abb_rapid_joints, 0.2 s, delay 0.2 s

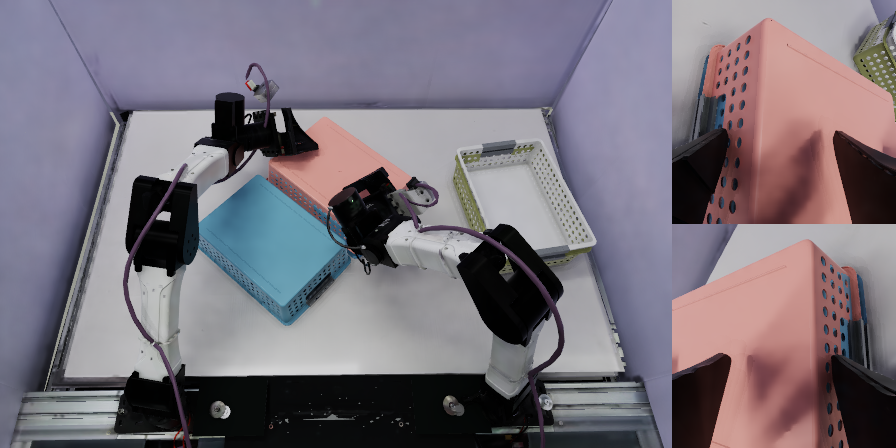R joints 41 107 63 -3 56 83, 412 -93 106, 85 -35 -40, -53 -59 -61, 84. L joints -11 136 103 4 44 -23, 563 69 107, 50 -79 -35, -49 -59 64, 85. Camera -156 8 963, 51 -1 -86, -2 -100 1
T_ROB_R: MoveAbsJ [41.5,106.7,63.2,-3.2,56.1,82.9], vmax, fine, tool0;
T_ROB_R: g_MoveTo 83.7;
T_ROB_L: MoveAbsJ [-10.9,136.4,103.4,4.2,43.6,-22.8], vmax, fine, tool0;
T_ROB_L: g_MoveTo 85.2;

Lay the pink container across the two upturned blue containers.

T_ROB_R: MoveAbsJ [41.7,105.1,66.8,-5.7,54.5,84.0], vmax, fine, tool0;
T_ROB_R: g_MoveTo 83.2;
T_ROB_L: MoveAbsJ [-12.3,134.0,104.6,-1.0,46.1,-23.8], vmax, fine, tool0;
